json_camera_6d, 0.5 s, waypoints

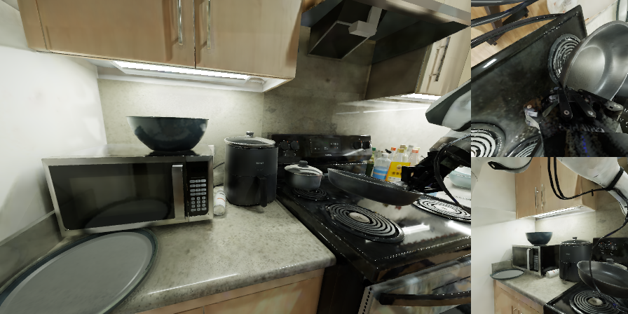R 616 133 539, -54 81 23, -79 -59 20, 6. Camera 337, 3 -98 -21
{"arm": {"position": [0.616, 0.133, 0.539], "rotation": [-0.300, 0.075, -0.951, -0.785, -0.586, 0.201], "gripper": 0.006}}

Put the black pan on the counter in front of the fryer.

{"arm": {"position": [0.415, 0.149, 0.445], "rotation": [-0.556, 0.160, -0.816, -0.762, -0.490, 0.423], "gripper": 0.000}}
